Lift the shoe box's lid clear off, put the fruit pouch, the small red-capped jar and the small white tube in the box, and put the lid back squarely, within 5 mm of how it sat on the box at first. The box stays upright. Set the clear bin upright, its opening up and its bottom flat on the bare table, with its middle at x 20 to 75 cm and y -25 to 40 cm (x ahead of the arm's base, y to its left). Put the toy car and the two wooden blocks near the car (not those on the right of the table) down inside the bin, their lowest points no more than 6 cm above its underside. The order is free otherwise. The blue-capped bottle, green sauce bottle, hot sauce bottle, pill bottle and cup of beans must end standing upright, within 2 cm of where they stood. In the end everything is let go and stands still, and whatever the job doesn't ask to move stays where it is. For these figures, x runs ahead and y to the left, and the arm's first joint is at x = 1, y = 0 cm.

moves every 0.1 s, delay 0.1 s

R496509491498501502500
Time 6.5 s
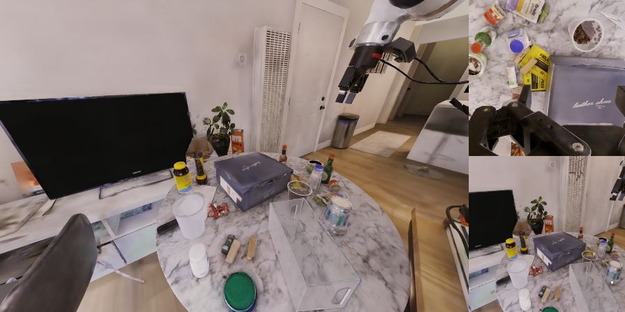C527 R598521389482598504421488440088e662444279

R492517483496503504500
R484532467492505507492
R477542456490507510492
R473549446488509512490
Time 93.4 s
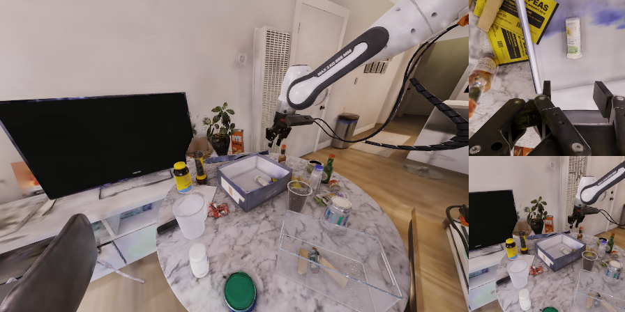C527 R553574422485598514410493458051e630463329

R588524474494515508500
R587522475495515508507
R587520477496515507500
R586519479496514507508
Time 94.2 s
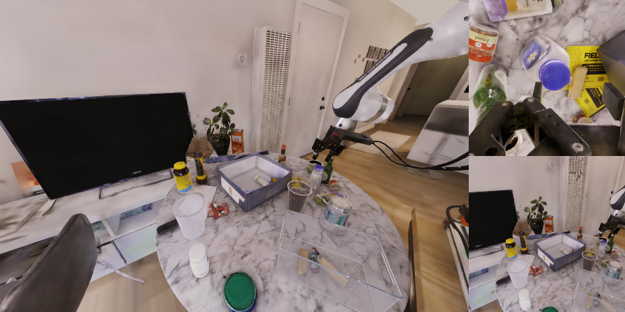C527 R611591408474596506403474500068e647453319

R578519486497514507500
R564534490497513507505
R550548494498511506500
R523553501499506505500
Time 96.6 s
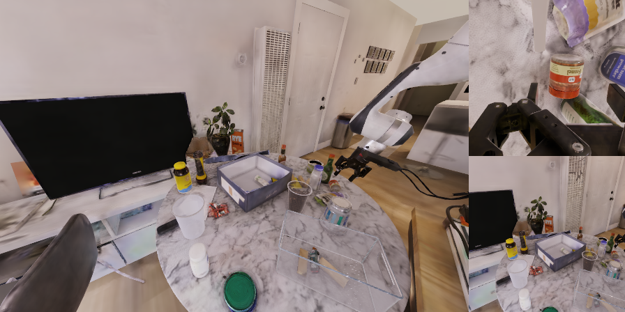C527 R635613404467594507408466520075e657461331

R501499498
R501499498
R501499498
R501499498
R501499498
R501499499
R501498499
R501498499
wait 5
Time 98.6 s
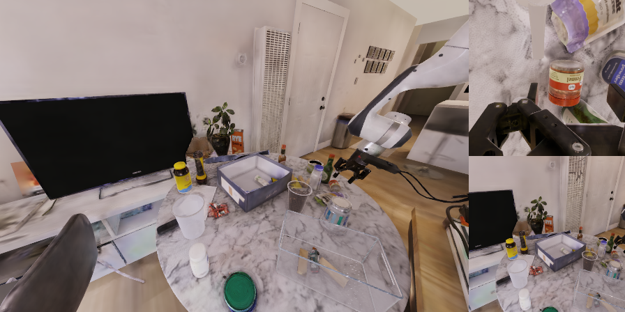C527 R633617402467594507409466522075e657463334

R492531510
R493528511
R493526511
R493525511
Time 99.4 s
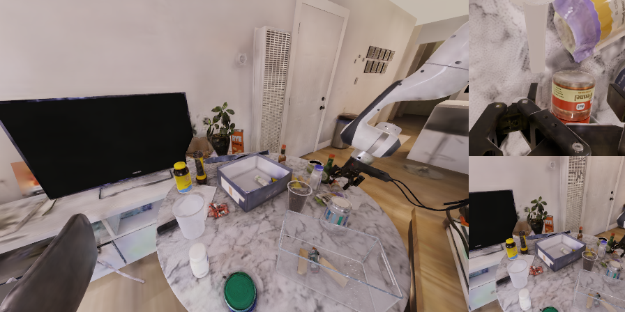C527 R630626403467594507409466523075e658469341

R498509507502499500460
R498509506501500500460
R498507504501500500460
R499505502500500500460
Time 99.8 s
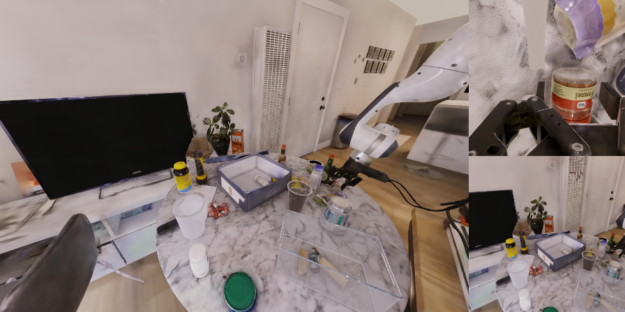C527 R630628405467594508409466523051e658471342

R499501501500500500460
R500499500500500500460
R500499499500500500460
R500499499500500500460
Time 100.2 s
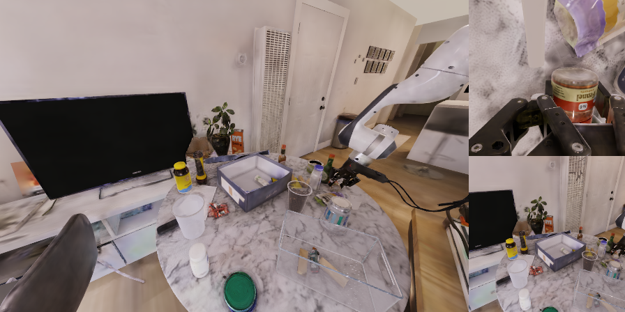C527 R630628405467594508409466522045e659471342

R502491497
R504483495
R508468492
R511454489
R516433482
R519418476
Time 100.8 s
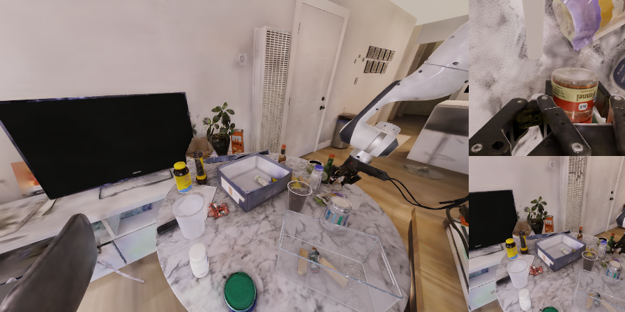C527 R631622406467594510409465521045e658466337

R519405470
R518397466497501499490
R493406466496500498490
R469418468496500497490
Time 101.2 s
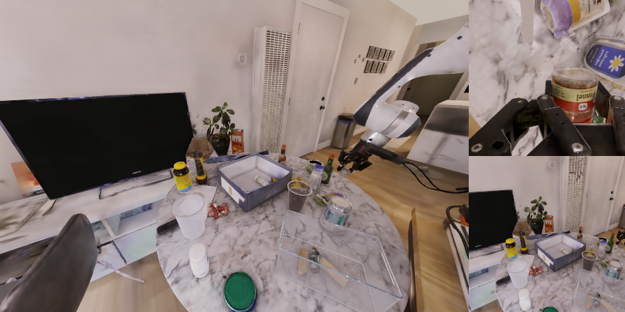C527 R634597404465593510409464520045e654454320

R441446474496500496490
R423470480496500495490
R415488486496500495490
R415497492496501495490
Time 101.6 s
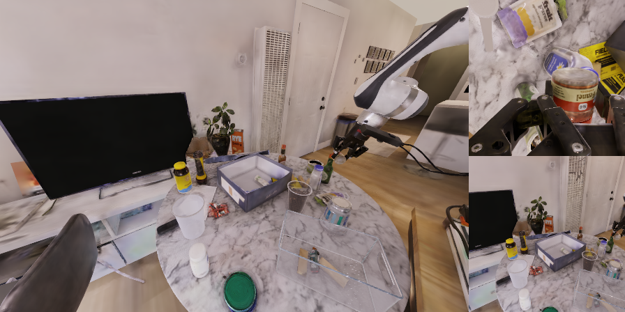C527 R612584400467594508408467519045e648448308

R417499501498501495490
R416500508498502495490
R415502512498502496490
R413502513498502496490
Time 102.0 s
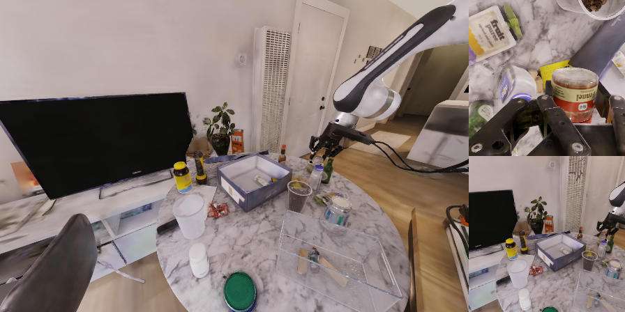C527 R589583399471596506406471517045e643449310

R413503514498502496490
R412503515498502496490
R413504516498502496490e463528533
R414504516498501495490e458532531
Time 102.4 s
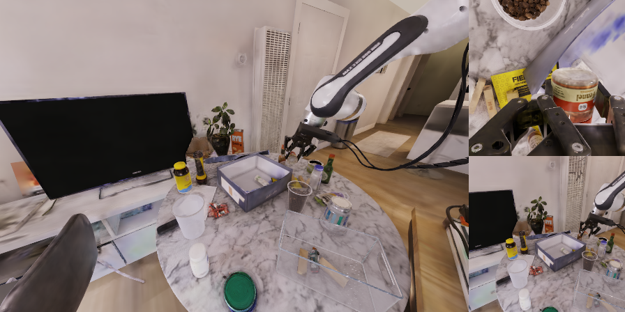C527 R557582401473596506405472516045e634456320

R416508515497501494490
R416512516497501493490
R430534516498502494490
R443555517498502494490
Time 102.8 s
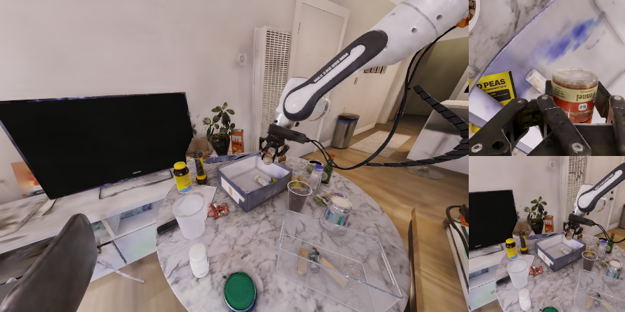C527 R534584402475597504405474515045e624465327

R467578516499502494490
R485591515499503495490
R496586515500503496490
R500575514501503497490
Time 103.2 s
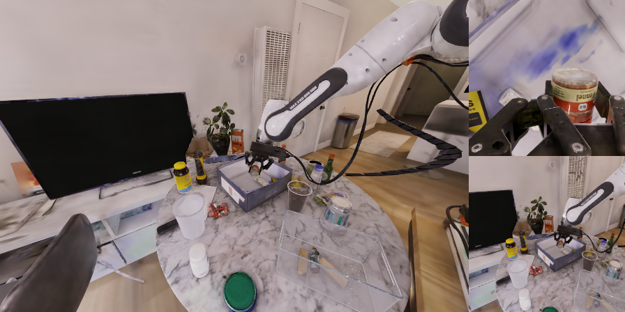C527 R522609403477597502404477515045e612482337

R501553512501502498490
R500535510502502498490
R500522509502502498490e489518501
R501517508502501497490
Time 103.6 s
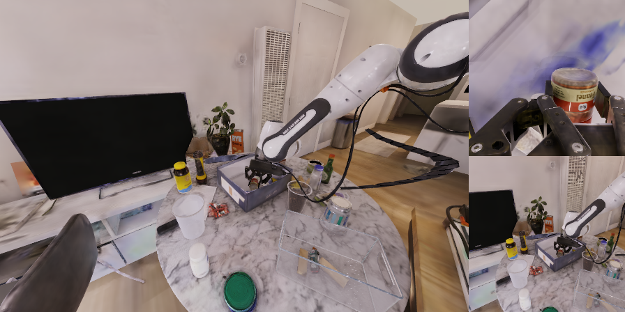C527 R522625405477597502404478517045e608493341

R501510506502501497490
R500505505
R501501505
R502498505
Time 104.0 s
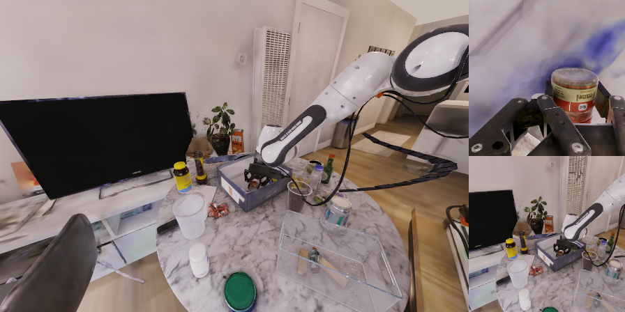C527 R522628405479598503404478516045e606496341

R503498505
R504498504
R503499503
R502499501
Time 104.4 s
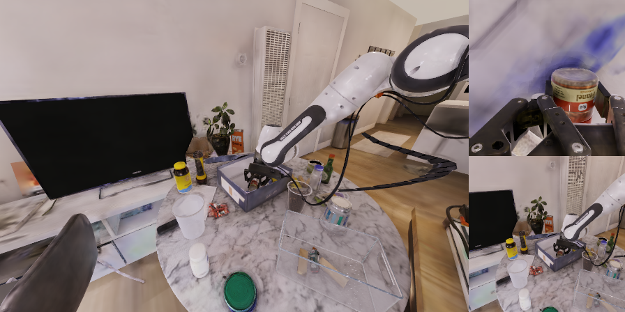C527 R522627406479598504404479516045e606496341

hold
R501499499
R502499498
R502499499
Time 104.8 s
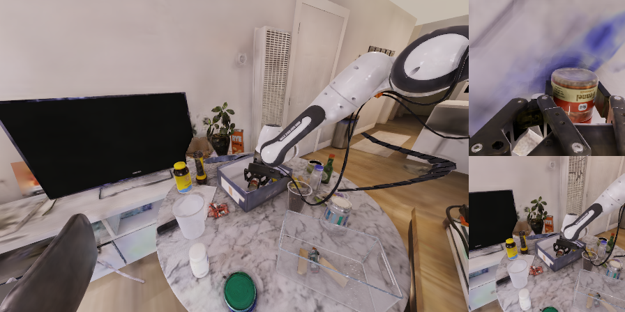C527 R522627407479598504404479517045e606496341

R502499499
R502499499
R501499499
hold
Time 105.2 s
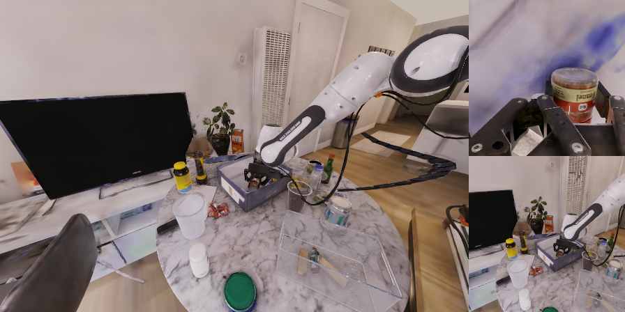C527 R522627406480598504404480517045e606496341

hold
hold
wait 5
R501498500500500500515
R501498499500500500515
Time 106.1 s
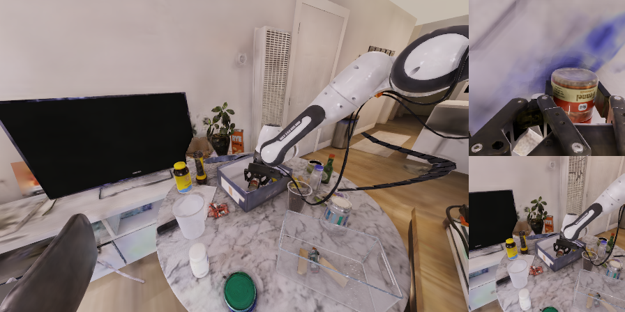C527 R522627406480598504404480517045e606496341

R501488499500500500515
R501479499500500500509
R502467498
R503458497
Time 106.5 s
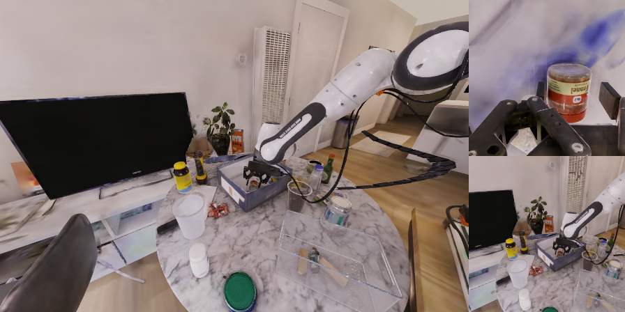C527 R521623408480598504404479517060e607493340

R505443494
R508430492
R527430488497507500500
R546435484495513501500
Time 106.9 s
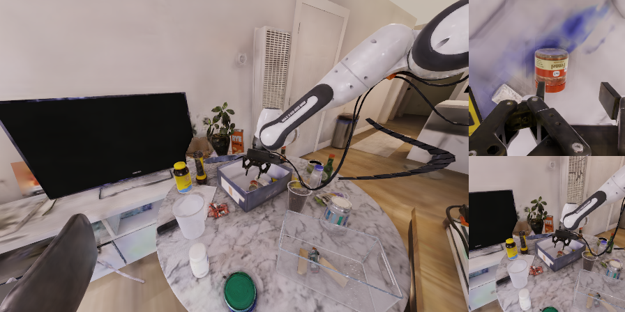C527 R521604409480598505404480518060e611483336

R569458479493519501507
R585479475491524501507
R593494471491526501508
R593501471492528501500
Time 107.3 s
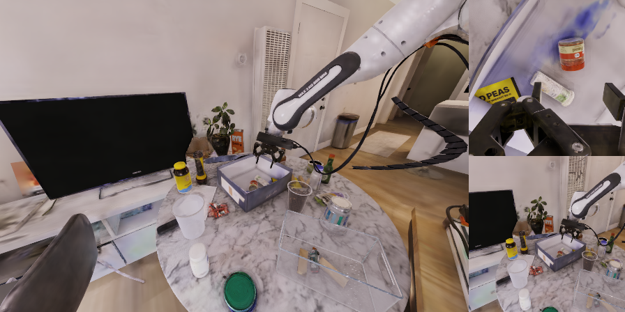C527 R541593405482598501410483540068e620468329

R591501473493528501506
R589500474494529501500
R589498476495529501507
R588497478496529501500
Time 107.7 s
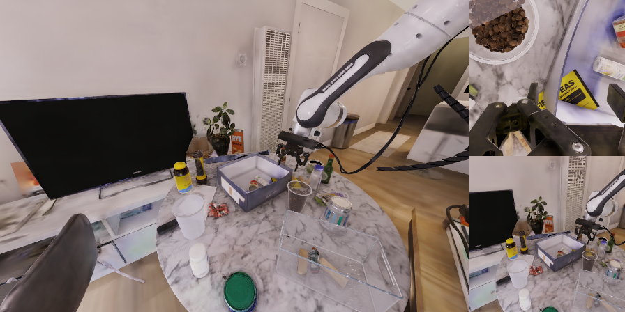C527 R568595399482598497425489565075e630459323

R588496479496529501506
R587496480496529501500
R587496481496529501506
R586497481496529501500
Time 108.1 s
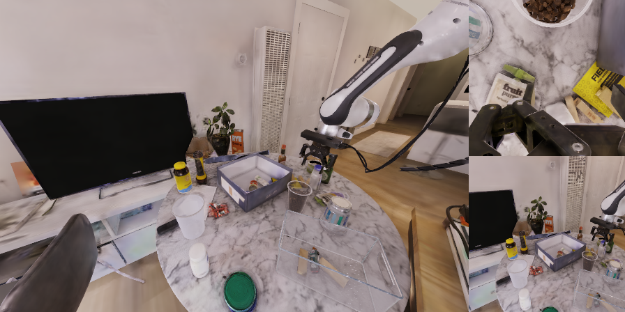C527 R594595394482598494446495584082e638453316

R582507481496529500506
R578517481496528500505
R554540484497522500505
R533559489499516500500
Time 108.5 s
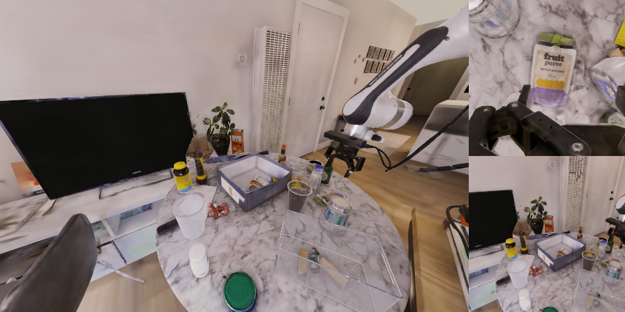C527 R618598388480598493472501596088e643451314

R512562495501509499500
R500561500502503499500e483529549
R498544505e486523537
R498526509503499500500
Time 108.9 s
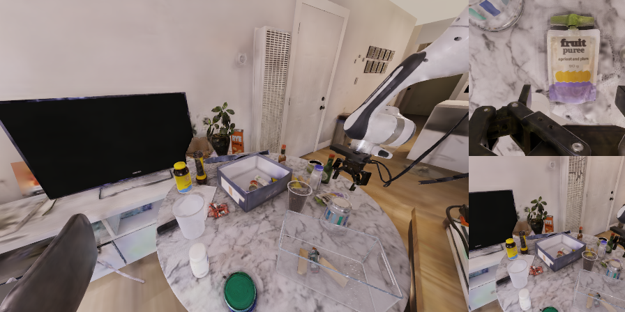C527 R620613383479598493480503598088e642455321

R500513513503499499500
R502505513504499499500
R502503512504499499500
R502504510504499499500
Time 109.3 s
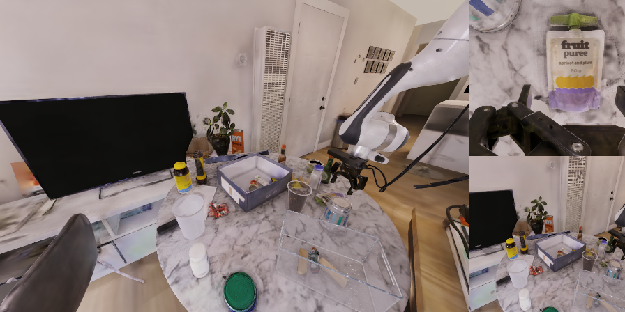C527 R619615385479598493480503598088e640457325

R502505507503499500500
R502505504
R501504502
R500502501
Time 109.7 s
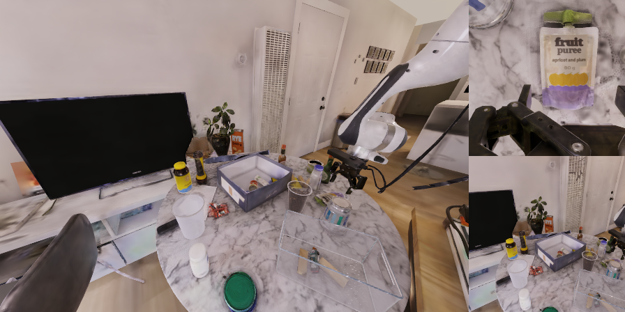C527 R620616386479598495479500598088e640458326

R500501501
hold
hold
hold
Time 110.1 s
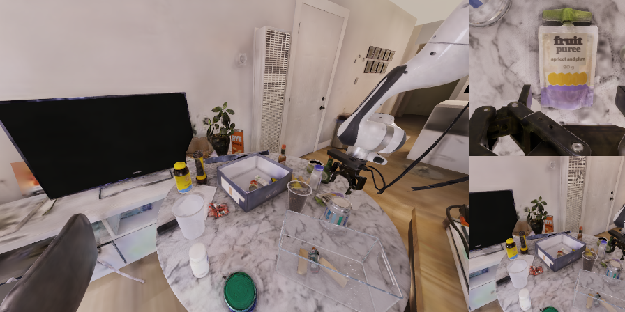C527 R620617387480598496479500598088e640459327

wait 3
R498506499
R497513499
R496520500500501500500
R497525500499502499500
R497526501
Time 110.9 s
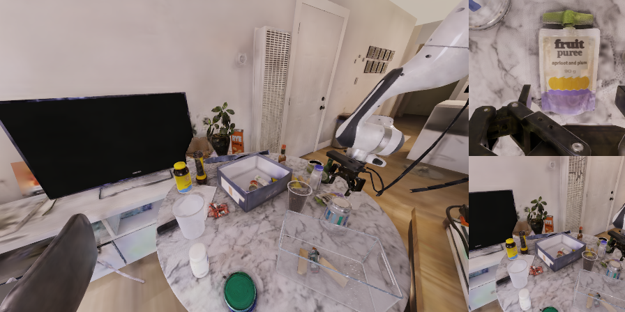C527 R619620386479598496480500598088e639460329

R497526502
R497522503
R497519503
R498517503
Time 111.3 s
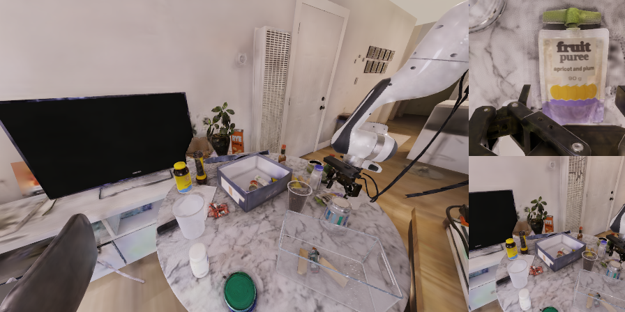C527 R618626386480598495481501598088e638464334

R498515503
R498515503
R498515502
R498512502
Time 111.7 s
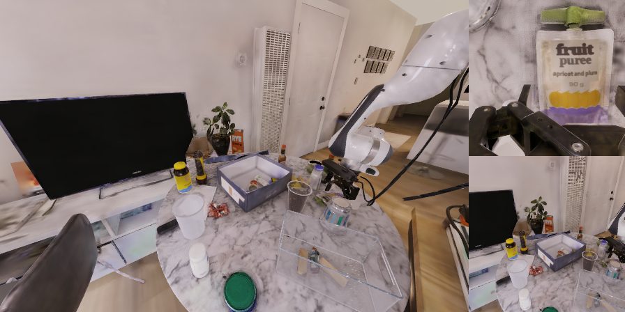C527 R617630386480598495481501598088e638467337

R499508502
R500504502
R501502502
R501501502
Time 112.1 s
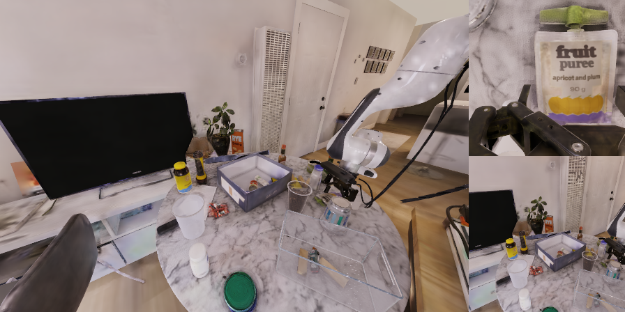C527 R616632386480598495481501598088e638469338

hold
hold
hold
hold
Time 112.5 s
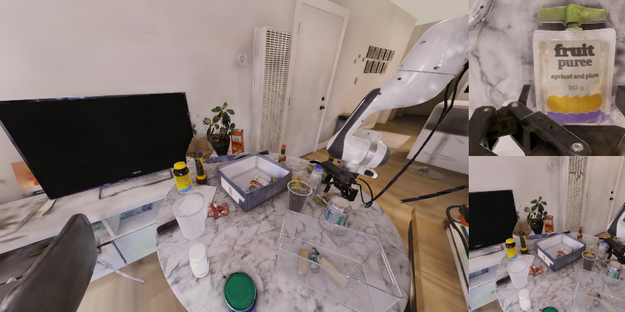C527 R617632386480598495481501598088e638469339

hold
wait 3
R500500500500501500495
R500501500500501500495
R500500500500501500489
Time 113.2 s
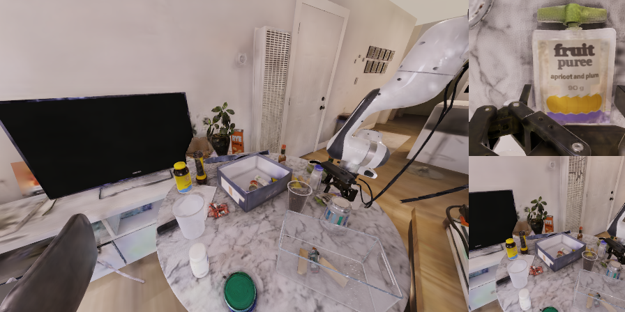C527 R617632386480598495481501598083e638469339

R500500500500500500493
R500500500500500500489
R500500500500500500494
R500500500500500500487
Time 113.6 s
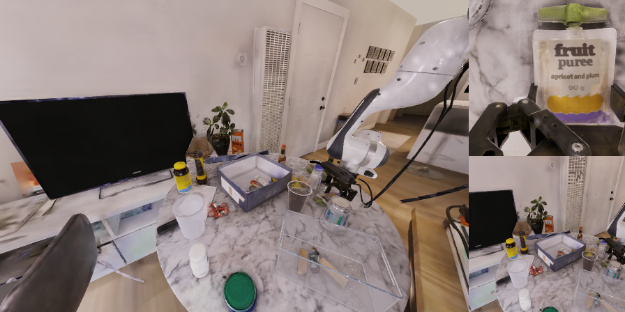C527 R617632386480598496482500598070e638469339

R500501499500500500492
R500501499500500500460
R500502498500500500460
R500502498500500500460
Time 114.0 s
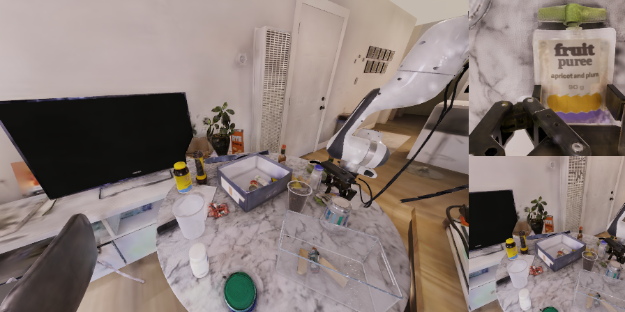C527 R617632387480598496482500598067e638469339

R500502498
R500502498
R500502498
R500501498
R500501498
R500501498
R500501498
R500501498
R499497497
R498492497
R496484496
R495477496
R495467495
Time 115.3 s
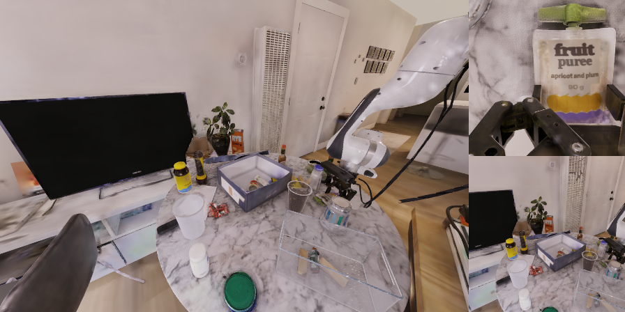C527 R616632387480598496482500598067e638468338

R495457494
R496439491
R498424487
R498407483
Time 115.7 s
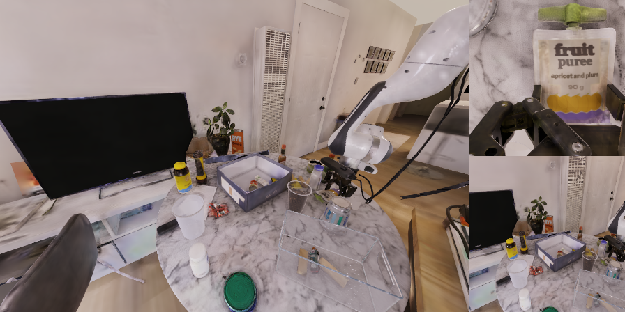C527 R615625387480598497480499598067e638464333

R499396478
R485394479499500499490
R471398480500499498490
R448422489501497495490
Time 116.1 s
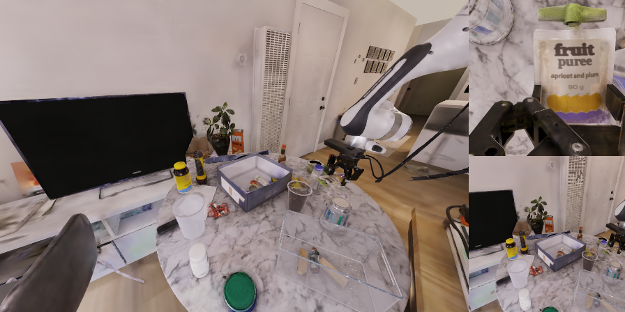C527 R613601387481598497479499598067e641452315

R432446498502495493490
R422471507502494492490
R416486516501493491490
R415495524501493490490
